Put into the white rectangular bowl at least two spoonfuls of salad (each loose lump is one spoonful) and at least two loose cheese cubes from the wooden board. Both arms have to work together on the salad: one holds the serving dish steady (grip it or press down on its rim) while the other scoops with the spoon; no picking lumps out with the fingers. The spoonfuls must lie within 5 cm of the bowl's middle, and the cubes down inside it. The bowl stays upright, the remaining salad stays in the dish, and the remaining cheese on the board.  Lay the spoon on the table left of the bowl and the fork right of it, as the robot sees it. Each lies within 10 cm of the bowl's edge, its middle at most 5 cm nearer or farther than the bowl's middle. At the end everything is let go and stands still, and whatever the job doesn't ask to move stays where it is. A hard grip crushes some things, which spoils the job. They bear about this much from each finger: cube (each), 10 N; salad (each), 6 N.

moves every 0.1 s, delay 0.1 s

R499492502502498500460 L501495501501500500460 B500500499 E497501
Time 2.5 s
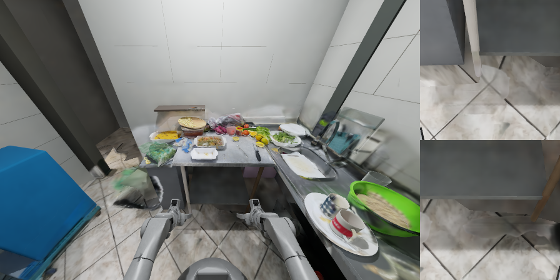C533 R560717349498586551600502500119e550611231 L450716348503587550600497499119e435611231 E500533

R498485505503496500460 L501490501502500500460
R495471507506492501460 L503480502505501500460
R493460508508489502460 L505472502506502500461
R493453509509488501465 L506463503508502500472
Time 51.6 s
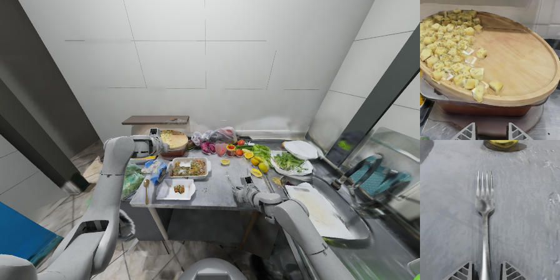C533 R541666369480569570596501526022e574607231 L428615413494562579600499509025e415591274 E500533

R497497507 L492489517498500501500
R498497506 L497494508
R498497505 L500498502
R498496505500499500477
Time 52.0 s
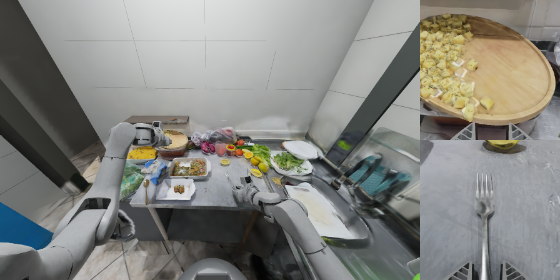C532 R541667369480568570596501526022e574608231 L428614419495564577600499508025e412586283 E500533

R498496505500499500477 L500502498
R497496505501499500490 L500502498
R498497504501500500491
R499497503500500500491
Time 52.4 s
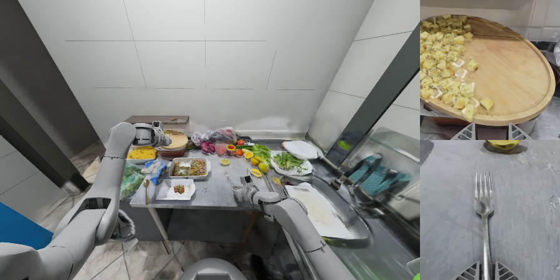C532 R540667370480569570596501527010e574609232 L428614419495564577600499508025e412586283 E500533

R500498502
hold
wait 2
R500495501 L500500501
R500492500 L499500501500501500500
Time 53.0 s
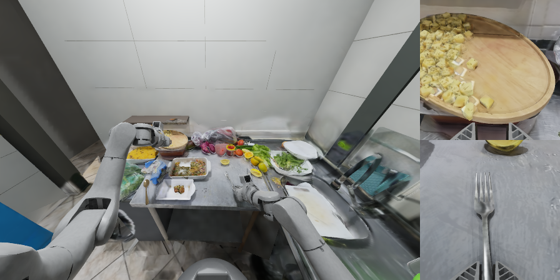C532 R540667370480569570596501527010e574609233 L428614418495564577600499508025e411585283 E500533

R501483500 L499501503500503500500e482486498
R502477500 L499502504500504500500e476481497
R501476497502496500491 L490500506500504501500
R501479492502491501491 L492500507501505500500
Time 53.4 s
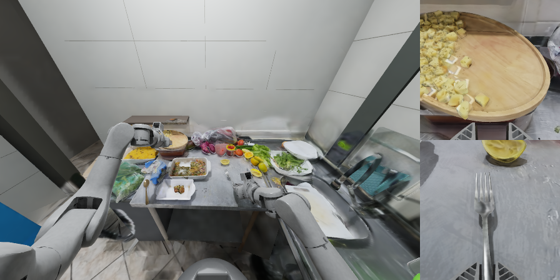C532 R540659370479568570596501528010e575608234 L429615419499565576600499502025e405581282 E500533

R502487482502486501491 L492501509501507500500
R501496473503483501491 L491503510500508501500e472465497
R494504470502489500491e536483475 L488501511501508501500e473462499
R485508471500495499491e513490476 L483497513502508501500
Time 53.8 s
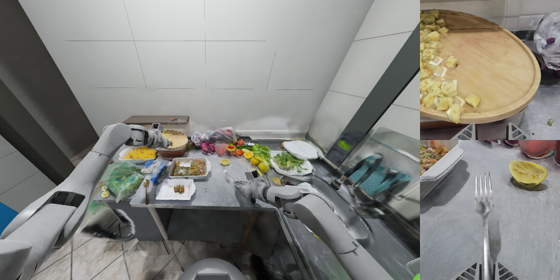C532 R539652366465563569589501545010e587605230 L429618421509565575599498490025e397571282 E500533

R471512474499505500491 L486500512501509501500
R464514478498513500491 L489500512501509500500
R457514478497517501491 L488498513502509500500
R457513481498519501491 L489498513502509501500
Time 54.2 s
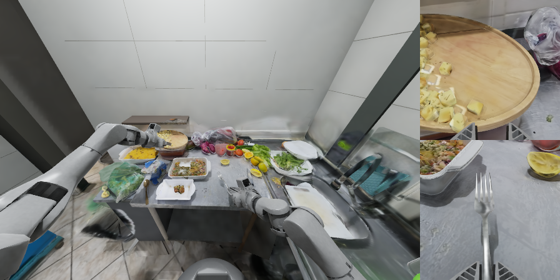C532 R527655358472563572593499536009e578605222 L426621425519565573597498476025e391561282 E500533

R458514482497518502491 L490498513501509501500
R461515483497517502491 L491498513501509500500
R467514487497514501491 L491496513502509500500
R472515490497512501491 L492497512502509500500
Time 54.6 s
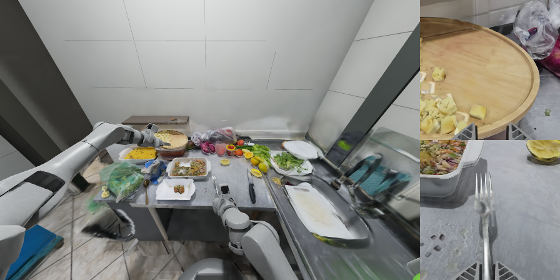C532 R511658353490564576599500513009e554605215 L424623428529565570593498462025e391554286 E500533

R480514496497508501491 L493496511501507500500
R485512500497505501491 L494496511501506500500
R490509505498504500491 L497496510502506500500
R490507509 L497497508502506500500
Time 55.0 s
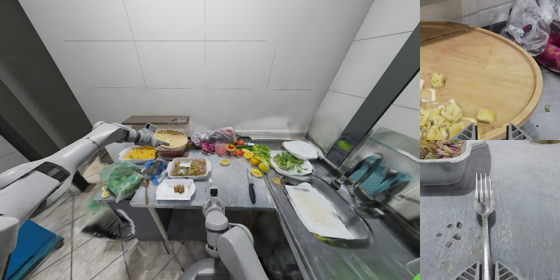C532 R503664352498568574600501501009e541602216 L421624431537565566588499452025e393550292 E500533

R492505509499502500491 L498497506501505500500
R494504508 L498497506501503500500
R496503506 L499497505
R498502504 L500498503500502500500
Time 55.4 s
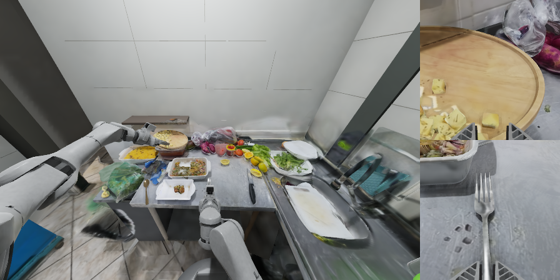C532 R500666354499568573600501500009e537602219 L421625433540565565586499448025e395549295 E500533

R500501502500501499517 L501498501
R501500501500501499517 L500496502
R500500501500500500514 L500498501
hold
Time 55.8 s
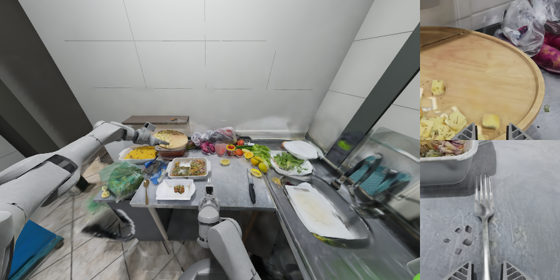C532 R500666355500568573600501499024e536601220 L421624433541565564585498447025e396548296 E500533

hold
hold
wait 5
R500494498 L502503503
R500488497 L504506506
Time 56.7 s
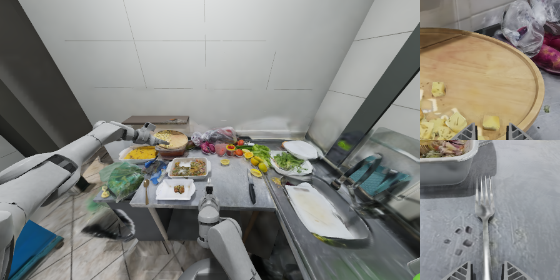C532 R500666355500568573600501499025e536601220 L421624434541565564585499447025e397548297 E500533

R501478494 L507509511
R502473490 L509512515
R512473486499496500500 L510510514
R521476483499493500500 L510508512
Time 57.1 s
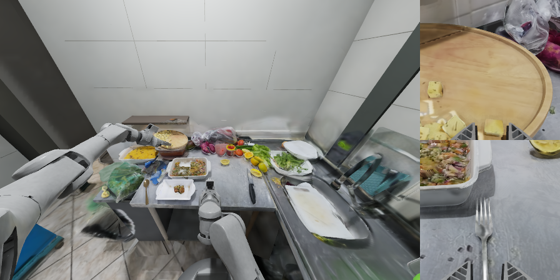C532 R501655355499567574600501501025e537601219 L423629438541565564585499447025e402548302 E500533

R533478483500491499500 L507506508
R537479482500489499500 L506504506
R534483483500490499500 L503503504
R529486484500492499500 L502501503
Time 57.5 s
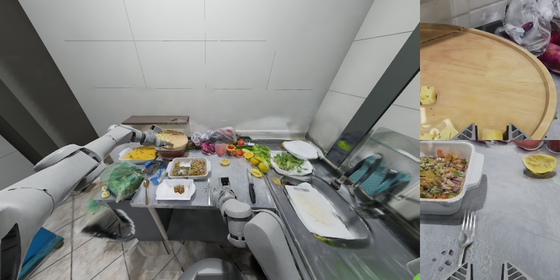C532 R513644351489566574599501514025e547604217 L425632441541565564585499447025e407548306 E500533

R520492487500494499500 L501500502
R512497490499496500500
R505503492 Le497503497
R502505493 Le497503497
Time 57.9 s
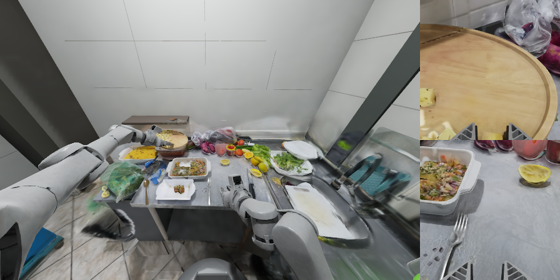C532 R521639349483565574598501521025e556606217 L425632442541564565585499447025e408547307 E500533

R501506493 L502504497500500499489
R501505493 L500502498500500499489
R501505494 L497501500500499500495
R501506494 L499499501
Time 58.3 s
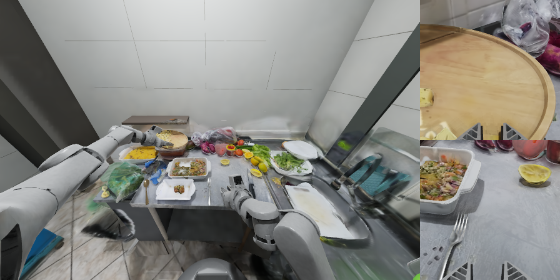C532 R521639349483565574598501522025e556606217 L426632441542564564585499447016e408548307 E500533

R500504496
R500502498
L499496499
L499493498
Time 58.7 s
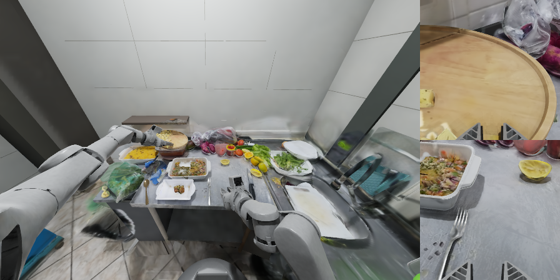C532 R521640348483566573598501522025e556605216 L426632441541564565585499447016e407549306 E500533

L499488496
L500483495
L500482494
Re507501502 L499483493
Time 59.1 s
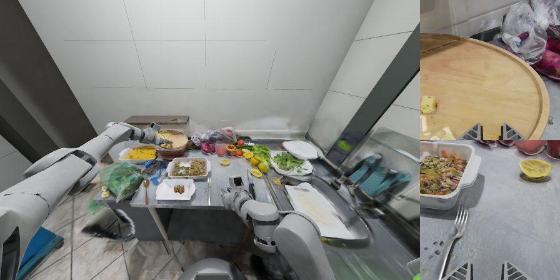C532 R521640347483566573598501522025e556605216 L426626440541564565585499447016e403549303 E500533

Re507501502 L499491496
R503499503 L499498498
R501498503
R499498502
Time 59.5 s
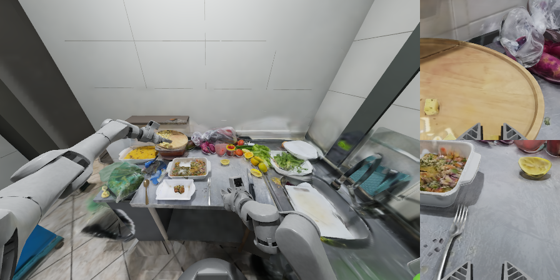C532 R521640347483566573598501522025e557606216 L425623438541564565585499447016e400549300 E500533

R499498501 L502499501
R500498502 L502499501
R501498502 L501499500
R501499502
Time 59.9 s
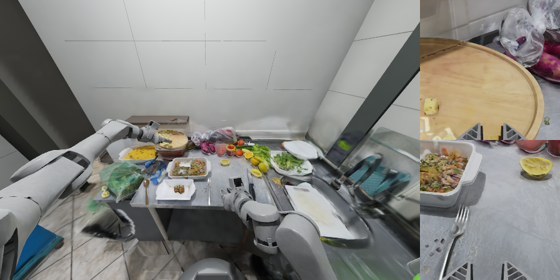C532 R521640347483566573598501522025e558606216 L425623438541564565585499447016e400549300 E500533

R500499501
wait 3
L501501492
L503502484500498500500
L504509465498496501500
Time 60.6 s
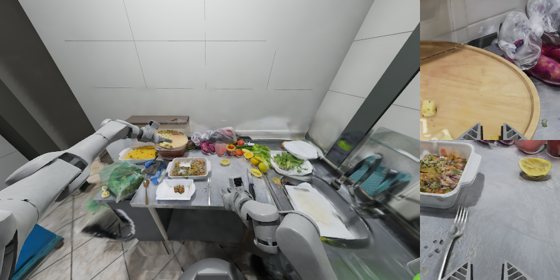C532 R521640347483566573598501522025e558606216 L426622437541563566585499448016e398550297 E500533

L506514450497496502500
L506521438496496503500
L508524434496495502500
L509529432496495502500
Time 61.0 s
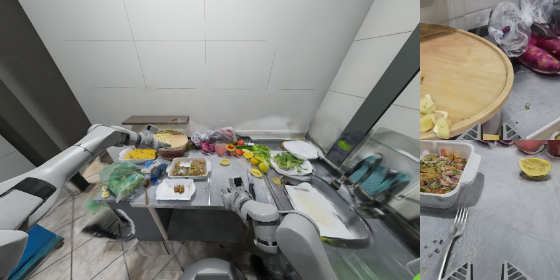C533 R521638348483566573598501522025e558604217 L429621420535564568589499455016e388555279 E500533

L510534431495495502500
L511538432495496502500e495522449
L512539433495496502500e499526449
L515543433495495501500
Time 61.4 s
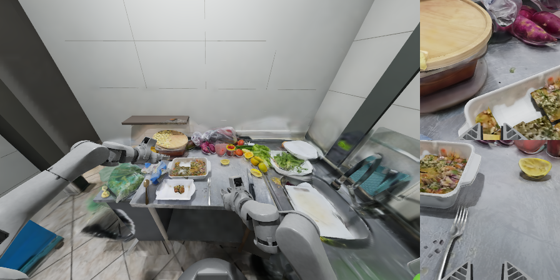C533 R521638348483566573598501522025e558604217 L431628396528566569593500463016e384561258 E500533

L516543435496495500500
L514541443496496500500
L513536451497496499500
L507529465499497499500
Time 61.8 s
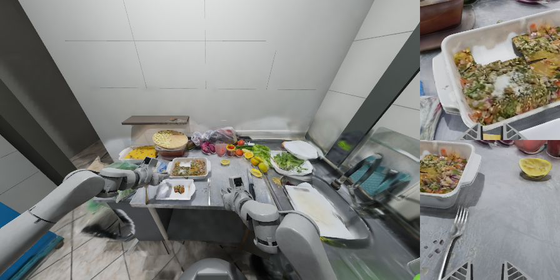C533 R521638348483566573598501522025e558604217 L436643373522570568595500470016e385569241 E500533

L506528474499498500500
L503525485
L503522492
L500519497
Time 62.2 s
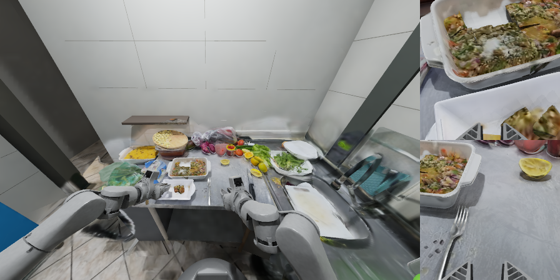C533 R521638348483566573598501522025e558604217 L438653364520571568596500472016e387571233 E500533

L500517498
L500511499
L501507500
L501503501500500499512
